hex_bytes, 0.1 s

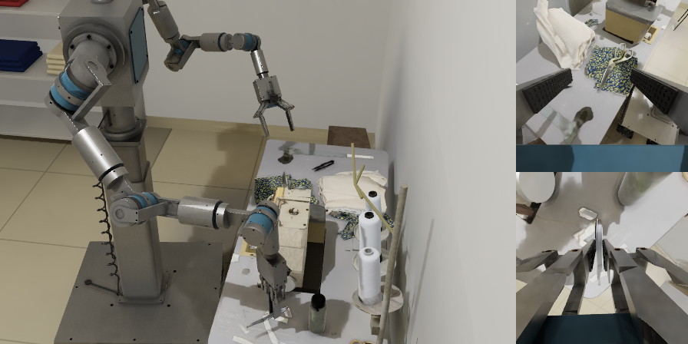R 46 1267 1169, 7 100 4, 54 0 -84, 11. L 82 1164 1924, 28 74 -61, -91 1 -41, 92. Base. Camera 1335, 0 57 82, 100 0 0

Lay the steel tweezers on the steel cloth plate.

79C7167327ED83692EFFF800800800800800800000800800800
